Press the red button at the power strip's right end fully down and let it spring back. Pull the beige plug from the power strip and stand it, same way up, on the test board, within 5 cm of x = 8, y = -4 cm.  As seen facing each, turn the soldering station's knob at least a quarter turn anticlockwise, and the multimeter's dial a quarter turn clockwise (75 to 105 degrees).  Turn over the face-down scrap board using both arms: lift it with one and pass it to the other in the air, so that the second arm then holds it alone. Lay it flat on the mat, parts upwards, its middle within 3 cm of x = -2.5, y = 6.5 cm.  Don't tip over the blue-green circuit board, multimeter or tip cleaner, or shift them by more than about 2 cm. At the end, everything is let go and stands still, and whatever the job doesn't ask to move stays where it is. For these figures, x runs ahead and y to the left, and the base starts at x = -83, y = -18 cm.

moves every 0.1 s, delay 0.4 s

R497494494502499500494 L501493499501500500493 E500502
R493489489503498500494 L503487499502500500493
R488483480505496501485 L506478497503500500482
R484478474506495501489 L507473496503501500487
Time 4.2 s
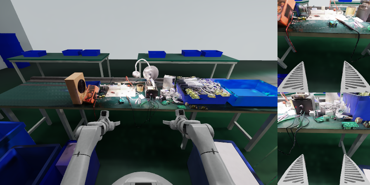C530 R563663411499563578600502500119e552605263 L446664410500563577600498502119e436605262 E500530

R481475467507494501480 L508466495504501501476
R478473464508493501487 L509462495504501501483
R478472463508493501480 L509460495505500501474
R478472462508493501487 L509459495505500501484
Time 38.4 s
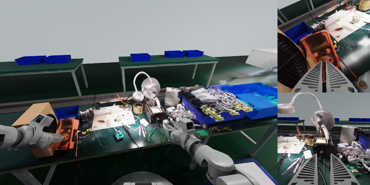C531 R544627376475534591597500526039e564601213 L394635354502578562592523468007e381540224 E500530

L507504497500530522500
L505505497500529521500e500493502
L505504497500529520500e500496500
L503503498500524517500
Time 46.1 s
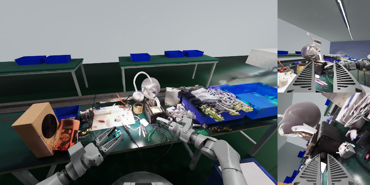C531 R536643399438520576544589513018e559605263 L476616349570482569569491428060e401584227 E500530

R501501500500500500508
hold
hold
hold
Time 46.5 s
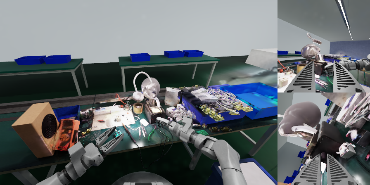C531 R535643399438520576544589513017e559605263 L476616349570482569569491428060e401584227 E500530

R501500500501500495500
R501500500502500491500
R501500500505501484500
R501500500506501479500
R502500500507501477500
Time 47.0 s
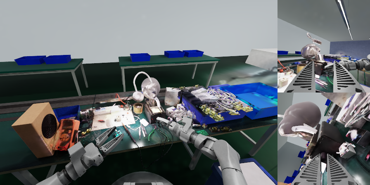C531 R535643399438520576545588513017e559605262 L476616349570482569569491428060e400584227 E500530

R502500499507500477500
R503500499507500477500
R503500499507501477500
R503500499507501477500
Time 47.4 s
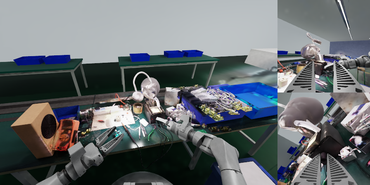C531 R535643399444529577564574519018e558606257 L476616349570482569569491428060e401584227 E500530

R502500499506501477500
R502500499506500477500
R502500499507500477500
R502500499507500477500
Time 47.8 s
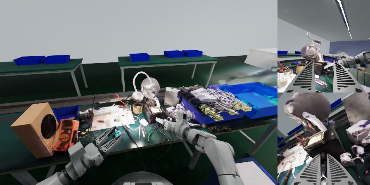C531 R535643399455538581584548525018e558607249 L476616349570482569569491428060e401584227 E500530

R502500499507500477500
R502500499506500477500
R502500499506501477500
R501500499506500478500
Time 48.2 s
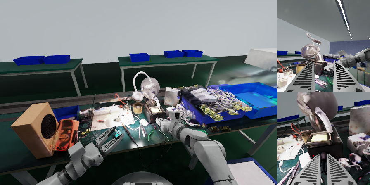C531 R535643399468543584595515528018e560607243 L476616349570482569569491428060e401584227 E500530

R500500499506500478500
R500501499507500477500
R499501499506500477500
R499501500506499478500
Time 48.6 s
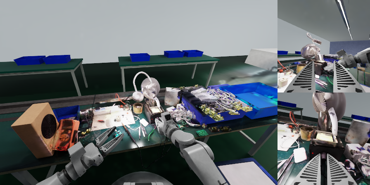C531 R535643399483543589594481527018e563607240 L476616349570482569569491428060e401584227 E500530

R499501500506499478500
R499501500505500482500
R499501500503500487500
R499501500501500494500
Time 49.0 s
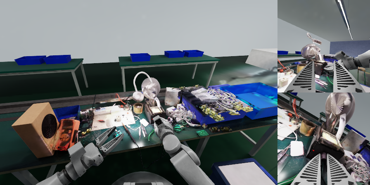C531 R535643399497538593583449523018e565607240 L476616349570482569569491428060e400584227 E500530

hold
hold
hold
R499501500500500500514
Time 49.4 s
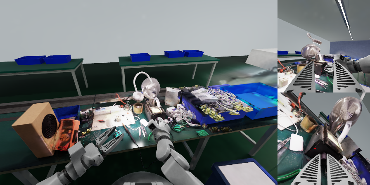C531 R535643399505531595569430520017e566607241 L476616349570482569569491428060e400584227 E500530

R499501500500500500507
hold
R498501499
R498501499
hold
